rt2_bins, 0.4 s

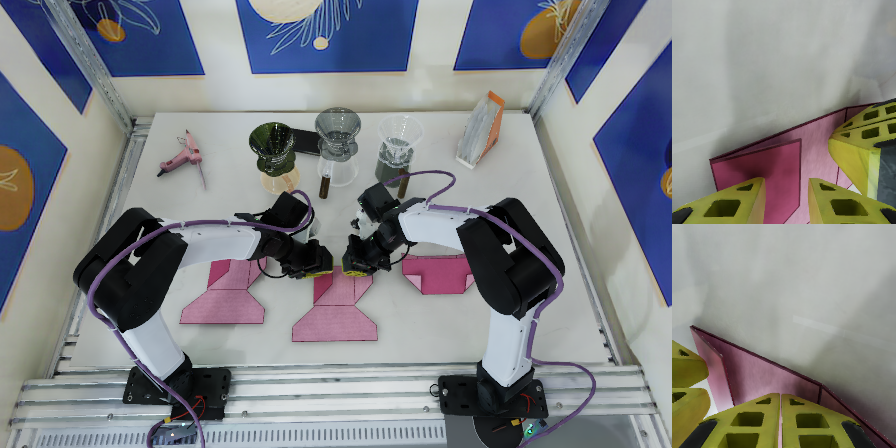R 256 -24 13, -14 54 -83, 3 -83 -55, 0. L 252 29 25, 3 -59 -81, 2 -81 59, 20. Camera -124 -14 851, 52 2 -86, 3 -100 -1

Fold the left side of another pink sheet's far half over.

0 128 128 128 128 128 128 255 128 128 128 129 128 128 202
